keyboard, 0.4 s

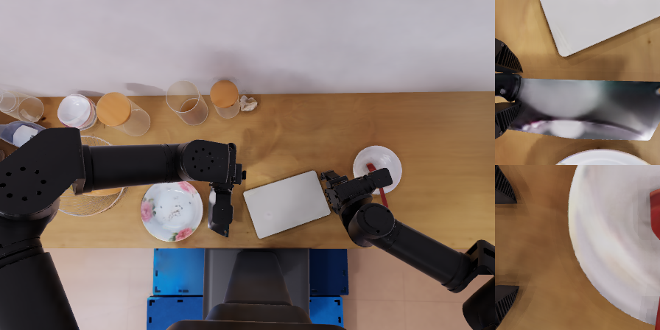R 245 918 6, 0 100 -1, 32 -1 -95, 85. L -81 838 54, -4 100 0, -100 -4 6, 34. Camera 917, -3 99 11, 100 3 0

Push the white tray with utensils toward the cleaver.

R> a27 s23 e5 L> x34
